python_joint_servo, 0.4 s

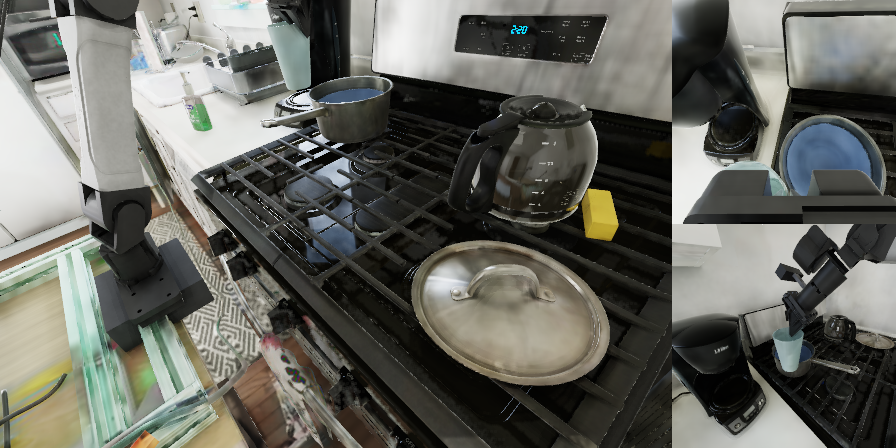R joints 18 113 121 -54 0 9, 470 158 254, 66 22 -72, 19 -97 -11, 7. Camera 54 -497 352, 43 66 -62, 78 -62 -12
arm.servo_j([0.308, 1.976, 2.118, -0.946, -0.006, 0.161])
arm.gripper.move(0.007)

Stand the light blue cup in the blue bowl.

arm.servo_j([0.136, 1.994, 2.108, -0.862, 0.063, 0.231])
arm.gripper.move(0.000)
